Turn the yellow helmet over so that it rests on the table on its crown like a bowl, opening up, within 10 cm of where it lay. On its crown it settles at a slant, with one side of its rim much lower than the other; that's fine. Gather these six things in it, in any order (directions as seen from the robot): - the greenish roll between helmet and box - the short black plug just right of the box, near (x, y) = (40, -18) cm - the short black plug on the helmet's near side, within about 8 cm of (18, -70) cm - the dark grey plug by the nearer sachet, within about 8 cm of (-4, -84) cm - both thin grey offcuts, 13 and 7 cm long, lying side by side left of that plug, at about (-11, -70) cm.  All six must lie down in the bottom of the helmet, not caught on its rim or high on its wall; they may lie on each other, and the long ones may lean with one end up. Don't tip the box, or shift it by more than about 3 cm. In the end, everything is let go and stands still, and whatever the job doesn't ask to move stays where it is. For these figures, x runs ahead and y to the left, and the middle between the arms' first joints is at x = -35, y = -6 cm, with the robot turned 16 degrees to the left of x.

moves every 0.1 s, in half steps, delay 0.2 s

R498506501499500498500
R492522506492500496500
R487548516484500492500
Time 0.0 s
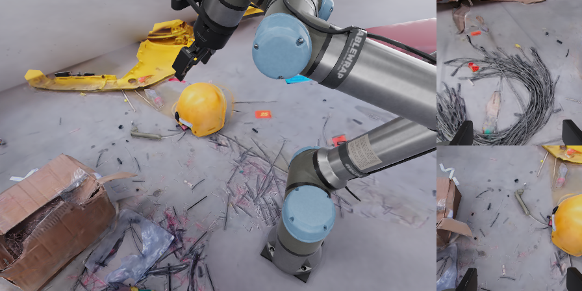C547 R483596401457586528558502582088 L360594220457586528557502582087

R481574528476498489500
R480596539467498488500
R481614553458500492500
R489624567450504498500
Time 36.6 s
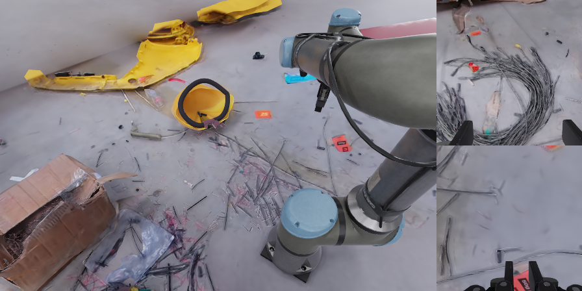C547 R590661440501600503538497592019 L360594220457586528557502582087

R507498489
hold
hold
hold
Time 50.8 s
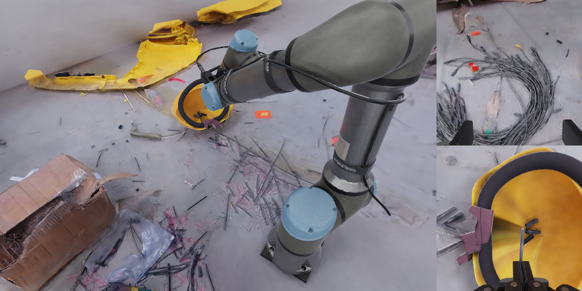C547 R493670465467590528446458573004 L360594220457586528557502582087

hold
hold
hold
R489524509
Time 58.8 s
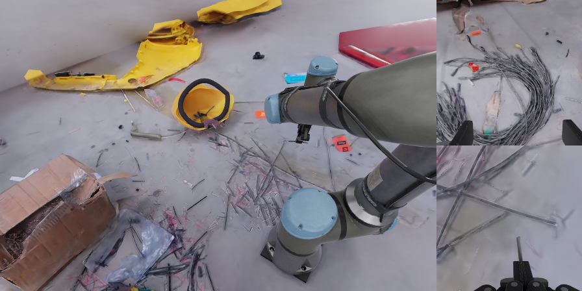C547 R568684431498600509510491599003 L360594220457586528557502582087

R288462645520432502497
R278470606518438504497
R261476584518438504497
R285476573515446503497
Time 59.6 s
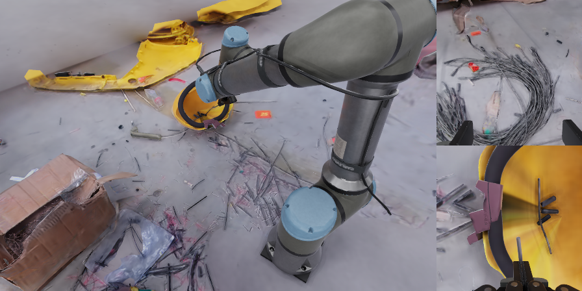C547 R498674468483596523444471578003 L360594220457586528557502582087

hold
hold
hold
R492534509
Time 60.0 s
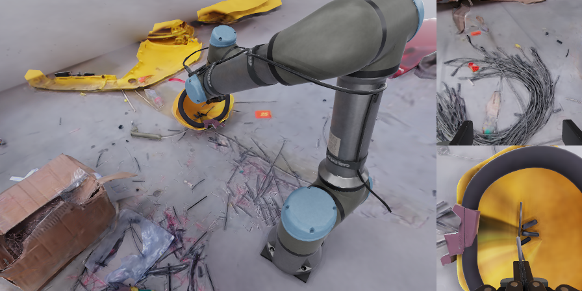C547 R491673469480595524440469574003 L360594220457586528557502582087

R477598526
R475626530
R485584517
R495526504
hold
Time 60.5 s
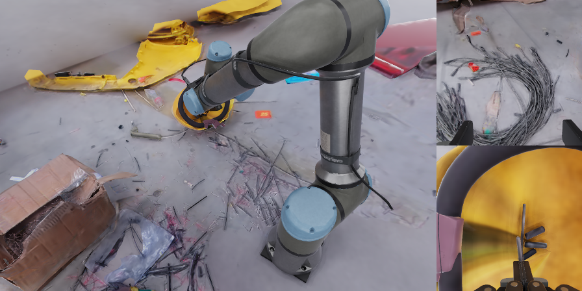C547 R487689473480595524440469574003 L360594220457586528557502582087

hold
hold
R499498498500500500514
R499498498500500500514
R500496500500500500515
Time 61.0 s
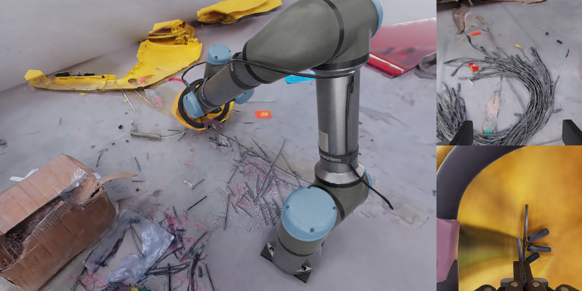C547 R487690473480595524440469574003 L360594220457586528557502582087

R502496499
R503486498500500500519
R505478496500500500518
R505482496500500500516
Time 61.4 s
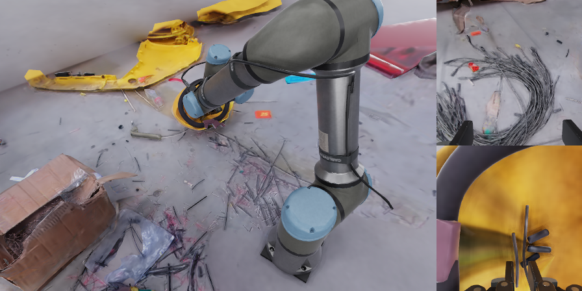C547 R487690473480595524440469574018 L360594220457586528557502582087

R502492499
hold
hold
hold
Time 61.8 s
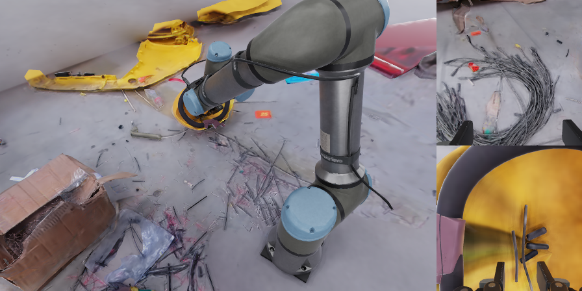C547 R488687472480595524440469574035 L360594220457586528557502582087

hold
R502478499
R507426492
R516360482
R530310466
R543298451
R548320444
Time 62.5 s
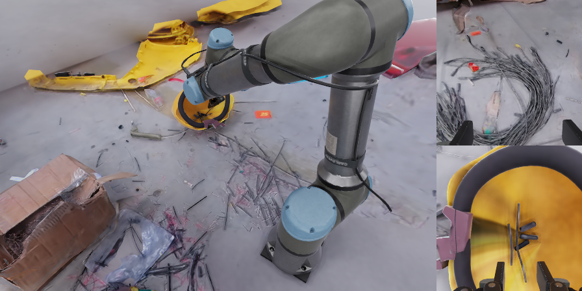C547 R490672470481595524440470574035 L360594220457586528557502582087

R538378457
R519442480
R505486496
hold
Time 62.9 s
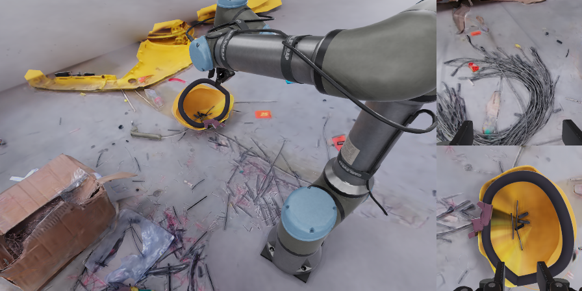C547 R497643461480595524440469574035 L360594220457586528557502582087

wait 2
R494500502500502500500
R480508503496506501500
R457518506493512501500
R432528508488520501500
R414538507486526501500
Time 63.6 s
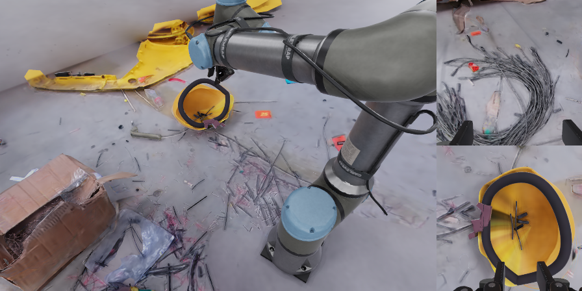C547 R495643462481595523442470576035 L360594220457586528557502582087

R398548507483530501500
R384558502482534499500
R372566496480536498500
R368576487479540496500
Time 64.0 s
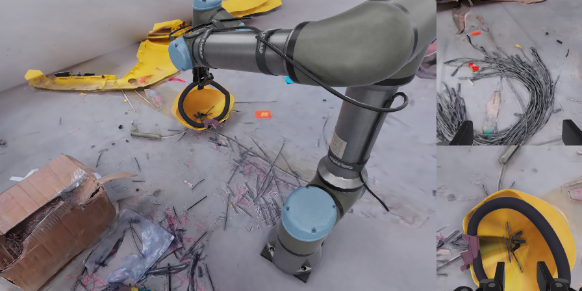C547 R479650463483597517456477587035 L360594220457586528557502582087

R365582481481540495500
R368586475484542492500
R373588468485540491500
R382588463487538490500
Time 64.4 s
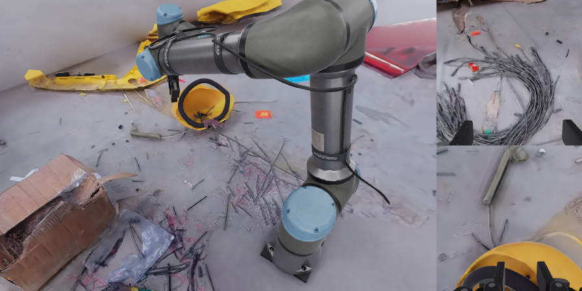C547 R455664461489599509478489597035 L360594220457586528557502582087

R395584461487534490500
R409576462490530490500
R427564466494526492500
R446550471497520492500
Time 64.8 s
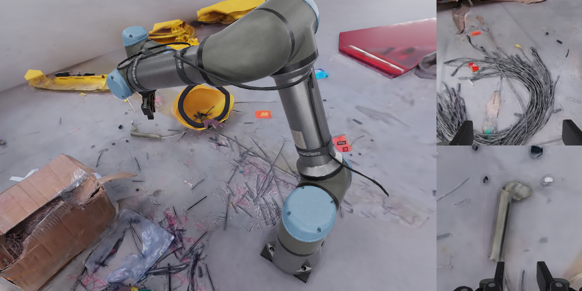C547 R434679455496600502501498600035 L360594220457586528557502582087

R467530480499512496500
R485514491
R496504498
hold
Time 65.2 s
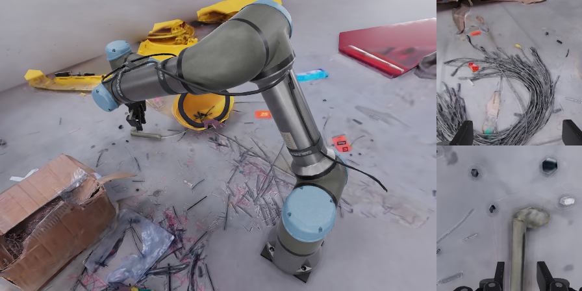C547 R425687450500600500513500599035 L360594220457586528557502582087

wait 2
R498528501
R494574502499506498500
R496594501499508498500
R497562500499506498500
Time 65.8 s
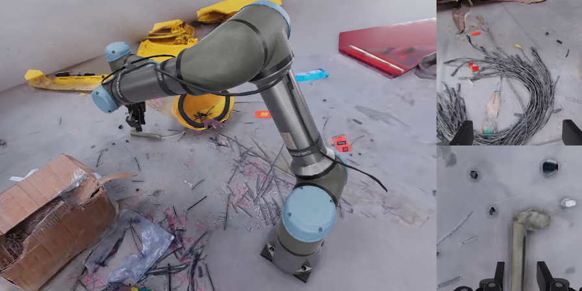C547 R425690450500600500513500599035 L360594220457586528557502582087

R500520497
hold
hold
hold
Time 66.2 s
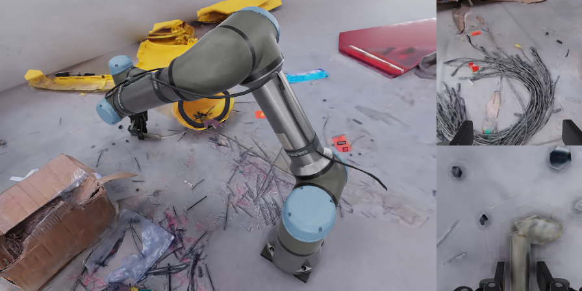C547 R424700450501600500516500599035 L360594220457586528557502582087

hold
R500500500500500500480
R500500500500500500480
R500500500500500500481
R500500500500500500495
hold
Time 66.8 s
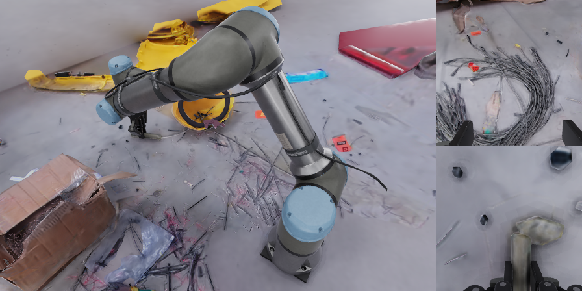C547 R424700450501600500516500599020 L360594220457586528557502582087

hold
R500496500
R500494500
R500484500
R498472501
R498462501501500502481
R498462501
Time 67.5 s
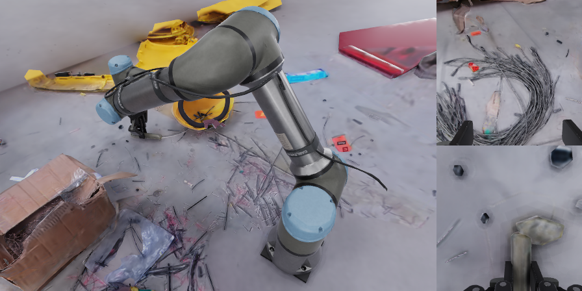C547 R425699450501600500516500599020 L360594220457586528557502582087

R498462501
R498476501
R497486502
R498496501
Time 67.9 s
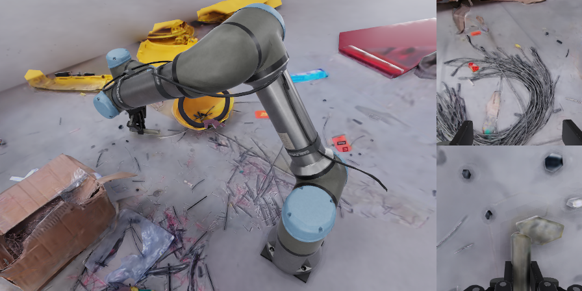C547 R425693450501600500516500599020 L360594220457586528557502582087

R498496501
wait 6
R508476507500496503490
R535418521501488507490
R570348537504478512490
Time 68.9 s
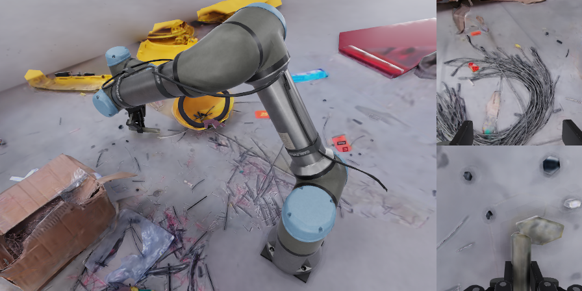C547 R424692450500600500516500599020 L360594220457586528557502582087

R599310539507472515490
R602320529508472514490
R578374515506480511490
R539440507504490505490
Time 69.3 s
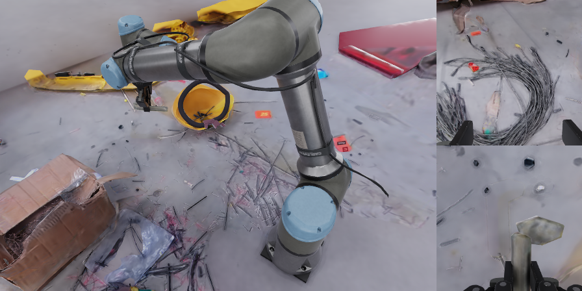C547 R437665456493600503503497600020 L360594220457586528557502582087

R511488501
hold
hold
hold
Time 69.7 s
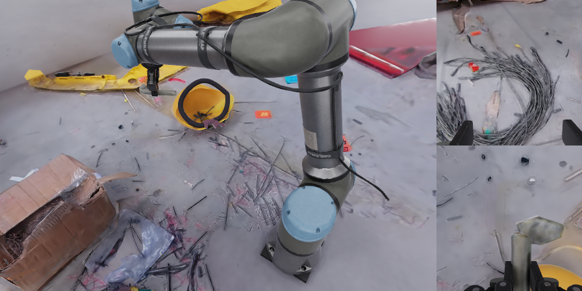C547 R444653457489599504496495600020 L360594220457586528557502582087

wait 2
R507502502500498500490
R520502509502492503490
R541500516505486506490
R561498523510478510490
R578498525514472512490
R594500525517468512490
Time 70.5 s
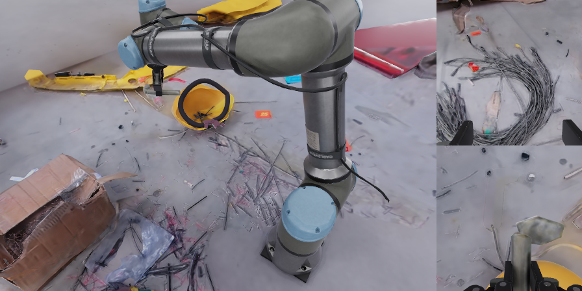C547 R448654459487599506490493599020 L360594220457586528557502582087

R605500524520466512490
R612500519523464513490
R614500515526462510490
R612500506526464507490
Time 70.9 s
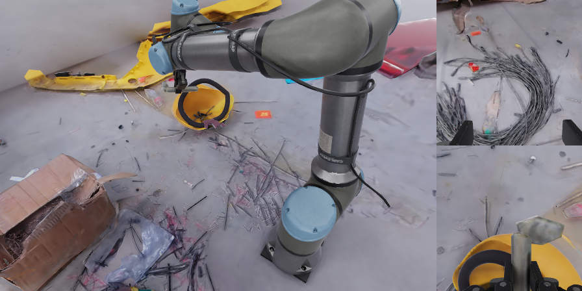C547 R465655463477597513471481594020 L360594220457586528557502582087

R605502501527466505490
R596502496525470503490
R581500492522474503490
R562498492518482501490
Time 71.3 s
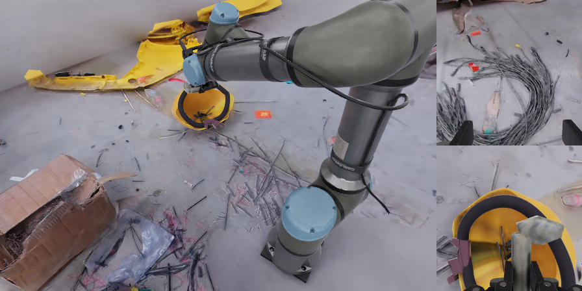C547 R485655465469592522453465581019 L360594220457586528557502582087

R538498496511488501490
R517498499504496499490
R506498501
hold
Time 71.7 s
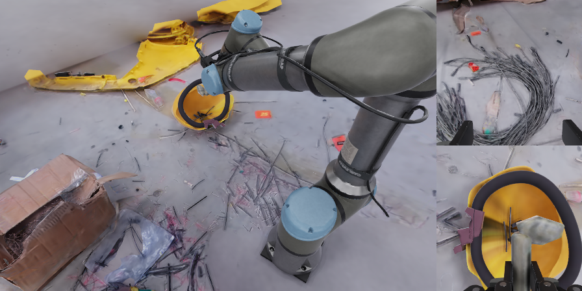C547 R496655464466590528444457571019 L360594220457586528557502582087

R497498500
R497498500
hold
hold
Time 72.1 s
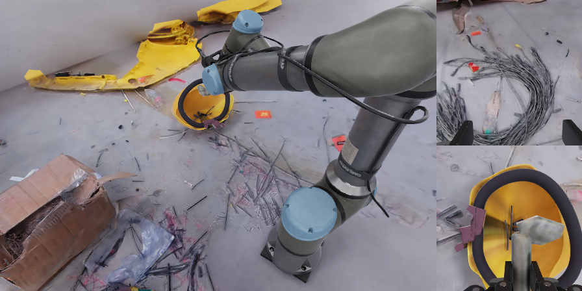C547 R496656463466590528444457571019 L360594220457586528557502582087

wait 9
R490518510
R468564530
R444624552
R435666556
R442668546
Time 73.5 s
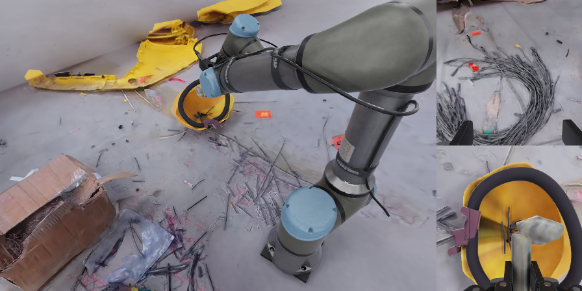C547 R493662467466590528444456571019 L360594220457586528557502582087

R461626525
R483562511
R497516502
hold
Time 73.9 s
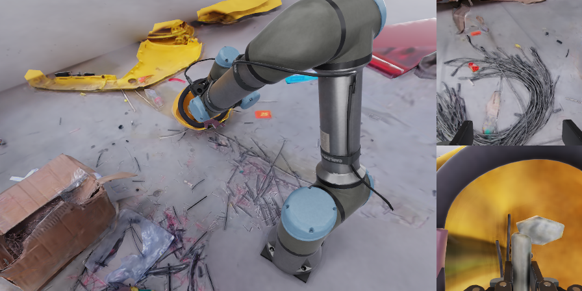C547 R483688474466590528444457571019 L360594220457586528557502582087

hold
hold
R502500499500500500514
R502500499500500500510
R502498499500500500511
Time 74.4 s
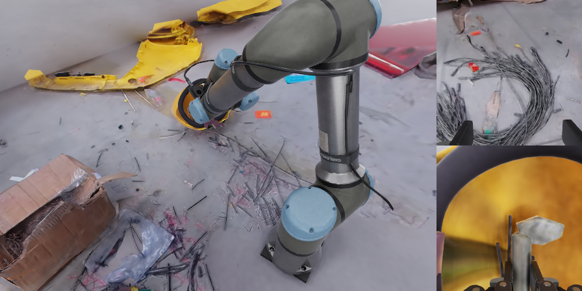C547 R483689474466590528444457571019 L360594220457586528557502582087

hold
hold
hold
hold
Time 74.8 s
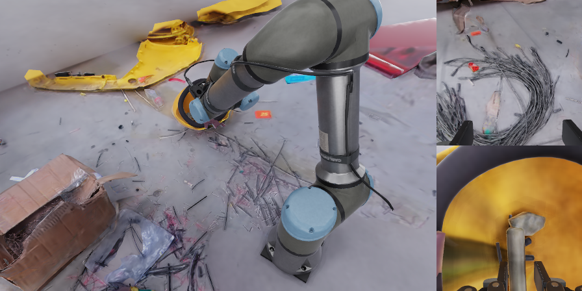C547 R483688474466590528444457571030 L360594220457586528557502582087

hold
R508478497
R523422484
R547356466
R566318448
R570328440
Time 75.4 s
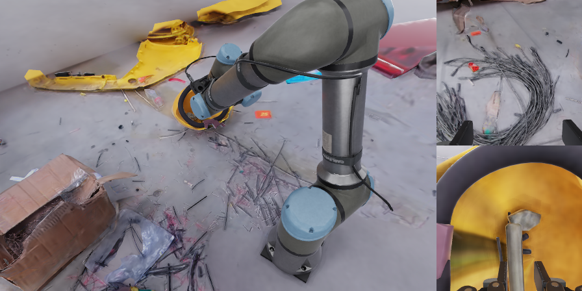C547 R486680472466590528444457571030 L360594220457586528557502582087

R553380451
R526442475
R505486493
hold
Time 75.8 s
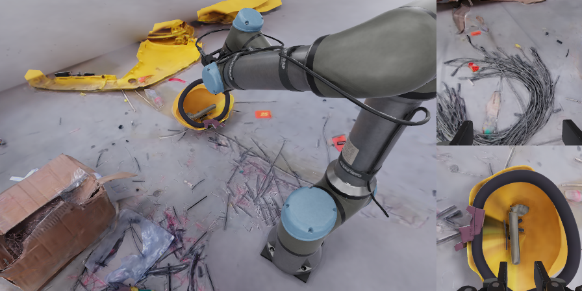C547 R497653463466590528444457571030 L360594220457586528557502582087

hold
hold
hold
hold
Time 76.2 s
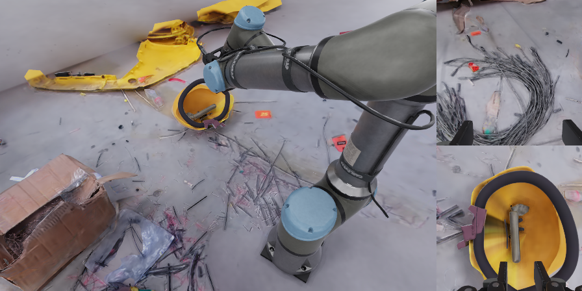C547 R497653463466590528444457571030 L360594220457586528557502582087

hold
hold
hold
hold
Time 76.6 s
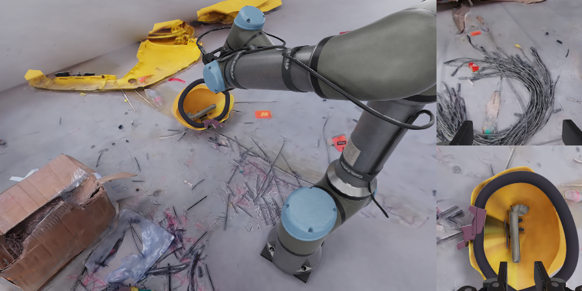C547 R497653463466590528444457571030 L360594220457586528557502582087

hold
hold
hold
hold
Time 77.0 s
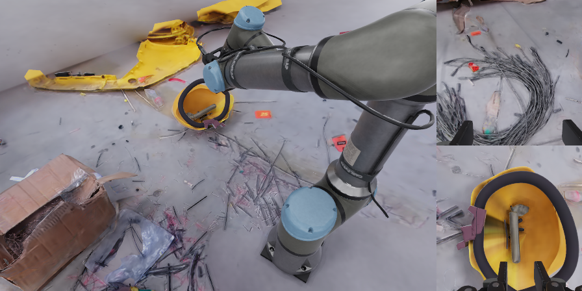C547 R497653463466590528444457571030 L360594220457586528557502582087

done
